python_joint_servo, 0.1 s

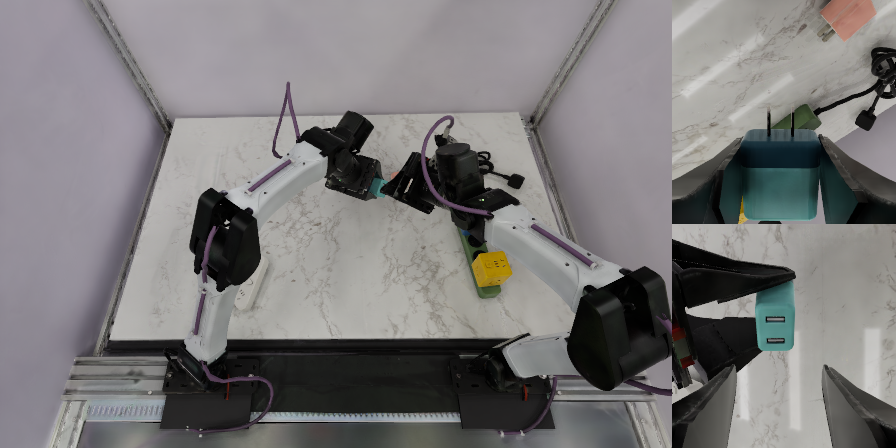R joints 23 82 57 -10 -6 43, 359 -96 181, 70 45 -55, 0 -78 -62, 52. L joints -37 125 113 -52 2 -101, 405 -51 135, 33 -30 -89, 83 -37 43, 41. Camera -111 15 855, 50 3 -87, 1 -100 -3
right.servo_j([0.400, 1.425, 0.992, -0.172, -0.111, 0.759])
right.gripper.move(0.052)
left.servo_j([-0.640, 2.177, 1.973, -0.901, 0.035, -1.771])
left.gripper.move(0.041)

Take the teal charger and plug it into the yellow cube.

right.servo_j([0.416, 1.452, 0.997, -0.153, -0.109, 0.772])
right.gripper.move(0.051)
left.gripper.move(0.000)
